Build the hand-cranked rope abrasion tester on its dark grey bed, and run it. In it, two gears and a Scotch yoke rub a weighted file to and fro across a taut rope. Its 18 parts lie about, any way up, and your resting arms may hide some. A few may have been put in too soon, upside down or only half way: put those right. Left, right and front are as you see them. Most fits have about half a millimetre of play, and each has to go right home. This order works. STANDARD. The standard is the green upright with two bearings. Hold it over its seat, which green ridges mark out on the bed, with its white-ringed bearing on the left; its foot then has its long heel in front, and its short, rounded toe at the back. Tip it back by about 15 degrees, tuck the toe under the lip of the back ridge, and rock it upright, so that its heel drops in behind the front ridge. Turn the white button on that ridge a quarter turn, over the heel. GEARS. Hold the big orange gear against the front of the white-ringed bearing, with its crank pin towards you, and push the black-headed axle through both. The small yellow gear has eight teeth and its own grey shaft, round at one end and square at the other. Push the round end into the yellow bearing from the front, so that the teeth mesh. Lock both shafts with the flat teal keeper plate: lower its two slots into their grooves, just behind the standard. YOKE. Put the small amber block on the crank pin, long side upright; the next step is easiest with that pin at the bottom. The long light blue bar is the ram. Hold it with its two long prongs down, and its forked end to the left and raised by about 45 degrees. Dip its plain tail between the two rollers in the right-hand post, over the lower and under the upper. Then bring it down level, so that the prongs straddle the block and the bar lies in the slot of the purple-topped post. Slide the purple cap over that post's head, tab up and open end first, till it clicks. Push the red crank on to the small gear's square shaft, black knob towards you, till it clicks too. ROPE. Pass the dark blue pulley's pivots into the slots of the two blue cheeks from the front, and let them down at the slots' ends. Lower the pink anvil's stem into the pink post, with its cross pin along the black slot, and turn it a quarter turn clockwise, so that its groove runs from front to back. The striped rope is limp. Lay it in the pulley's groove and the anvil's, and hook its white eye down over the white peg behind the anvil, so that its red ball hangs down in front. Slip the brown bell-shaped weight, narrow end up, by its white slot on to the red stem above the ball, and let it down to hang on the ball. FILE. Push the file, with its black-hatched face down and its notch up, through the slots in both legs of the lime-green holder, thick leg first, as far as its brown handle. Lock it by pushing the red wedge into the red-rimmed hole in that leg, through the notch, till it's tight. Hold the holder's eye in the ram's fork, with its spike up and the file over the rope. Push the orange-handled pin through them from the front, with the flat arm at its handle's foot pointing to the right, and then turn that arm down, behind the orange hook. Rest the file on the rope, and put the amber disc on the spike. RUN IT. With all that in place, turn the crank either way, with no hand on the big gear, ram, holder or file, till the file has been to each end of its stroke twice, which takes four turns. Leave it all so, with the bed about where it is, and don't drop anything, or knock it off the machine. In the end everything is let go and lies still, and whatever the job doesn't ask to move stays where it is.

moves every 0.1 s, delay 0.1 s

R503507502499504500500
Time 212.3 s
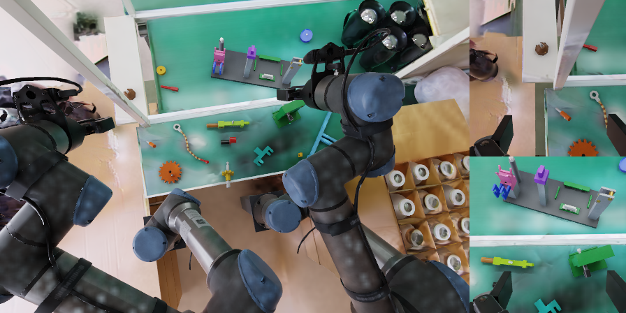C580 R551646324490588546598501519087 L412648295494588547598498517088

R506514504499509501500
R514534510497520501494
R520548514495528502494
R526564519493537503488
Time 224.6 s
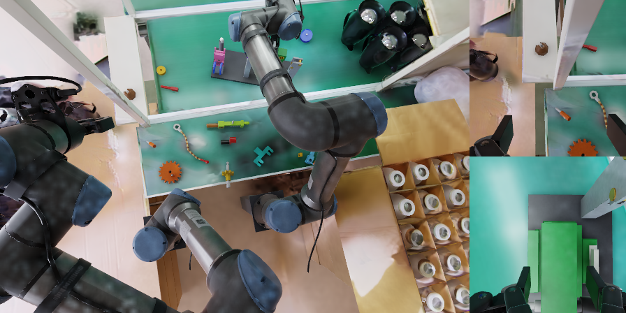C580 R558713405527596497491500400055 L412648295494588547598498517088

R503493482503470494500
R505495478503463492500
R506497474503457491500
R506497474504457491500
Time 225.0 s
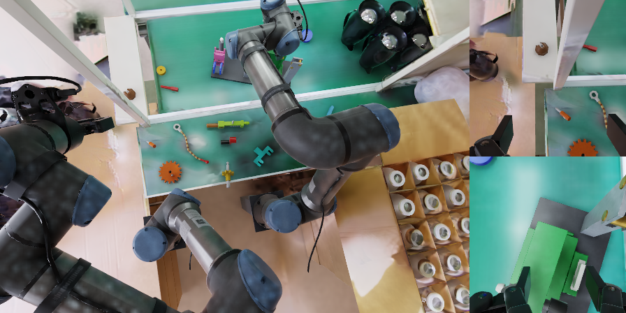C580 R560712397534593513534501406055 L412648295494588547598498517088

R505500473503456491490
R503502473503456490490
R499512475501458488478
R496519476500460488487
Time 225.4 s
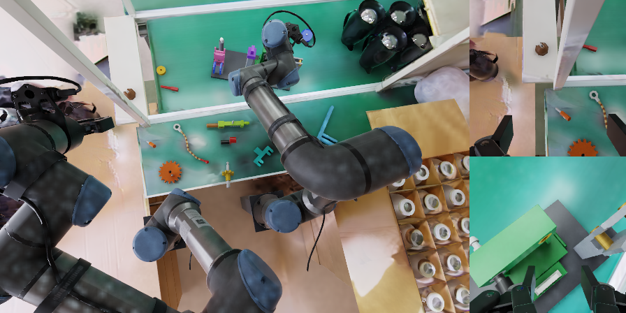C580 R561714387531589535578497438045 L412648295494588547598498517088

R493528481499466488474
R492529484498471488485
R490529488498477489472
R491528488498480490485
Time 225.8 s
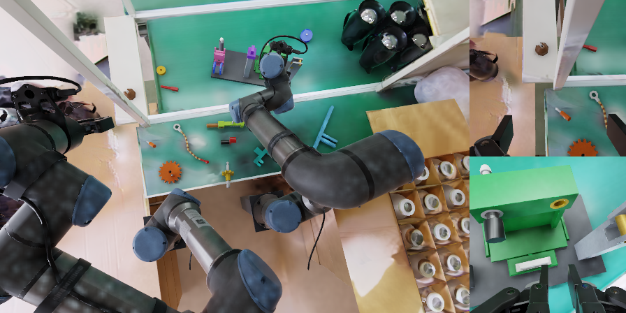C580 R558725381529585544594482472019 L412648295494588547598498517088

R493521492499485493481
R495515494499490495493
R497506498499495498495
R499502499
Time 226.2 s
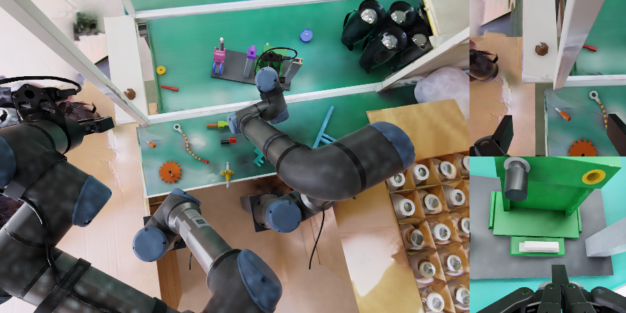C580 R557731378528584547596475487000 L412648295494588547598498517088

hold
hold
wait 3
R502505504
R504512508
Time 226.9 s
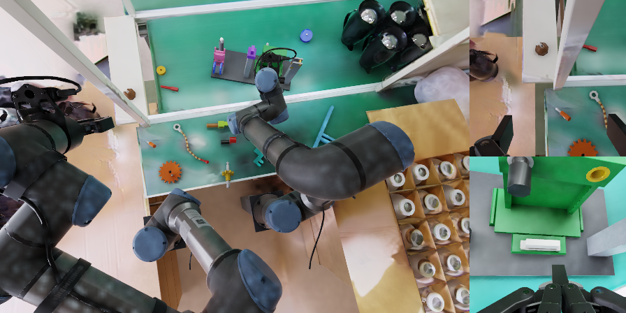C580 R557731379528584547596476487000 L412648295494588547598498517088

R507522512
R508526514
R509523514
R510517513
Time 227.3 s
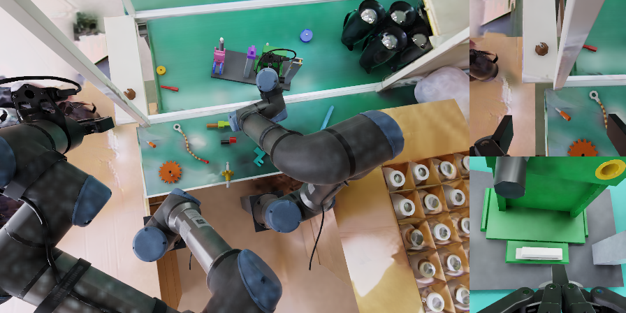C580 R559739383528584547596476487000 L412648295494588547598498517088

R509508511
R509504510
R507500511
R506501511
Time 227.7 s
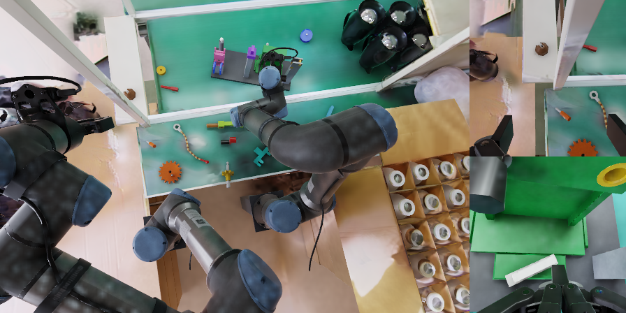C580 R562741387528584547596476487000 L412648295494588547598498517088

R503501512
R502501511
R499501512
R498501511
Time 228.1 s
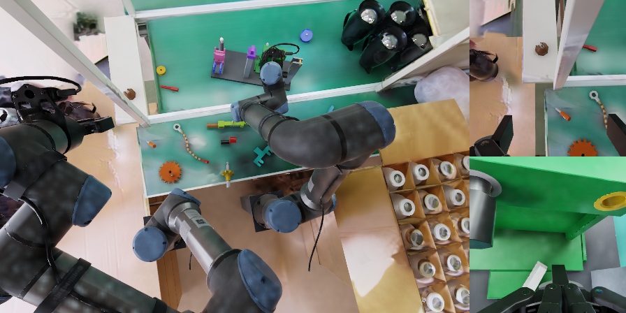C580 R563741392528584547596476487000 L412648295494588547598498517088

R496502510
R496501508
R496501506
R496501505
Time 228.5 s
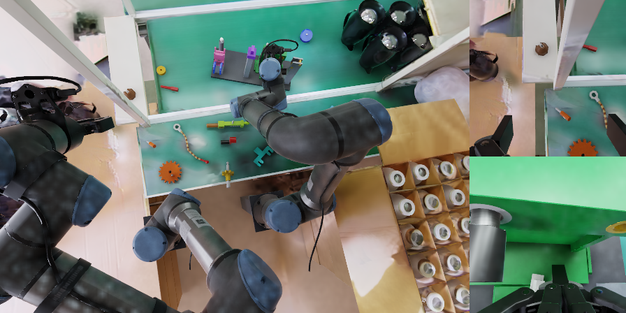C580 R562741395528584547596476487000 L412648295494588547598498517088

R498501503
hold
hold
hold
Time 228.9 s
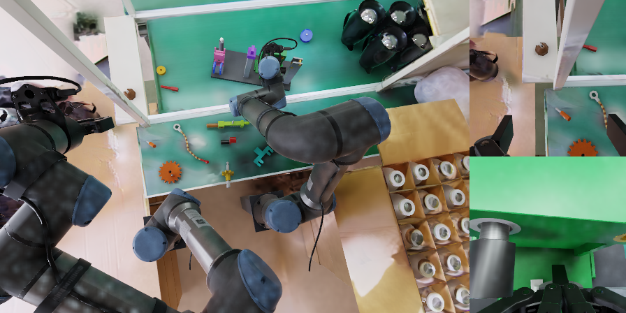C580 R561741396528584547596476487000 L412648295494588547598498517088

R499495496 L503508498499500500500
R498489492 L506516495497500499500
R496473483 L516537488491499498491
R494462477 L523550484486499498491
R495453470 L530567479482499497483
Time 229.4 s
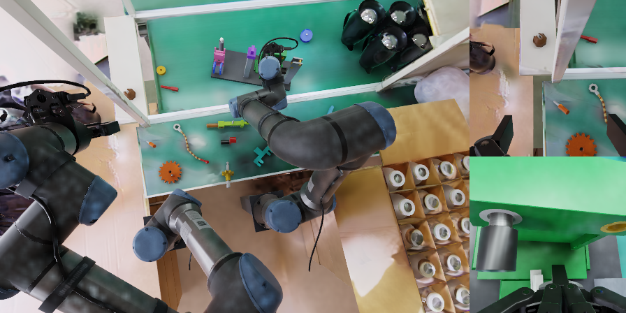C580 R560734391528584547596476487000 L417658292495592538598497519079

R498454466 L531572477481499497491
R504450457 L533577475480498496484
R509447451 L534576475480498496491
R512443446 L533576476480498496484
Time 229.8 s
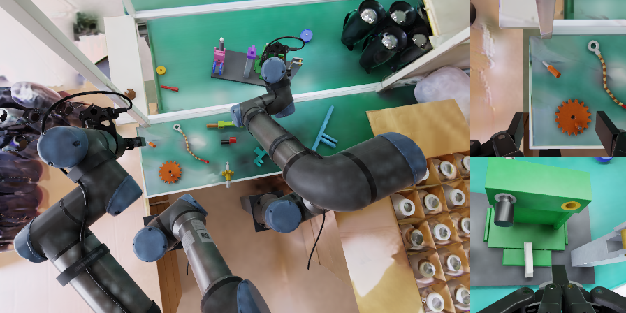C580 R561716376528584547596475487000 L428685283499599515598497521063

R512444446 L533575476480499496491
R511446448 L532573476480499497484
R510449451 L532571476480499497492
R509458460 L527561480483499497487
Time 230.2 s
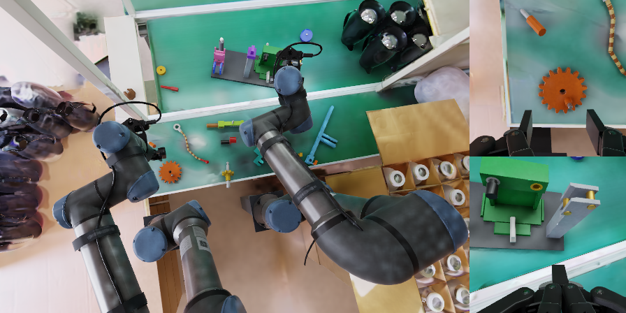C580 R565697358528584547596475487000 L440711275504599490597499523046

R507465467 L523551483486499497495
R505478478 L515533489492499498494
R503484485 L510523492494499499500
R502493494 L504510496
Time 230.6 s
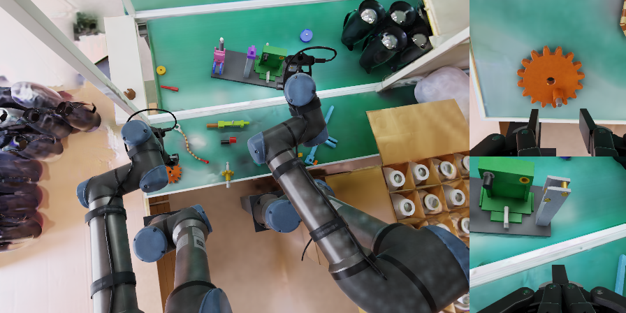C580 R567687348528584547596476487000 L446725271507597477597499525040

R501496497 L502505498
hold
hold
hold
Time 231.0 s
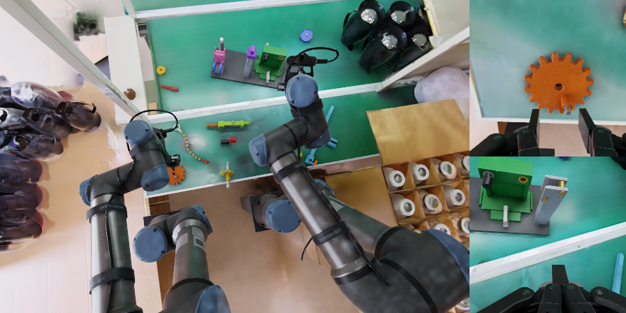C580 R568686348528584547596476487000 L447726270508597476597499525040

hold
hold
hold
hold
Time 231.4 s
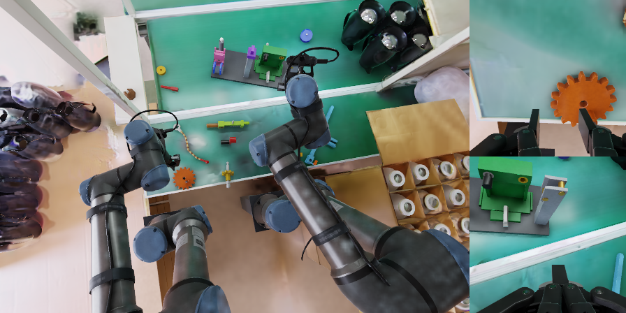C580 R568686348528584547596476487000 L447726270507597476597499525040

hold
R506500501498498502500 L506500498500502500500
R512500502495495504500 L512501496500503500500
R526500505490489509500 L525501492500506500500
